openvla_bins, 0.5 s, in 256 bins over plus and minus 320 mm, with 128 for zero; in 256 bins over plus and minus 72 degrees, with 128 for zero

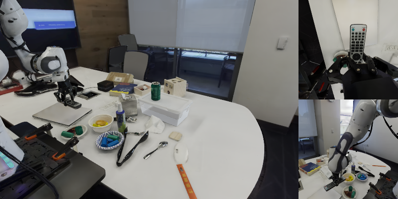R -511 22 1047, 1 90 44, 56 -37 74, 49. Camera 614, -2 -90 -43

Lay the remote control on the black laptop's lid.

95 136 161 127 111 120 27
